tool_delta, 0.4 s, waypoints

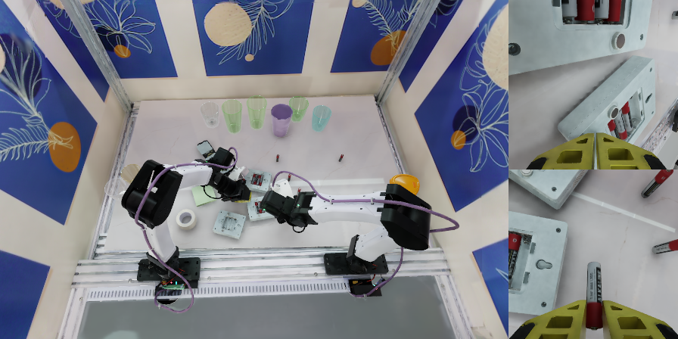R 97 906 397, -5 84 54, 93 -15 32, 9. L -32 933 435, 67 74 -12, 72 -68 -15, 0. Camera 971, -1 86 52, 100 1 0

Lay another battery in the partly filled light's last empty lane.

R519464502501525519491 L493491502504498497500
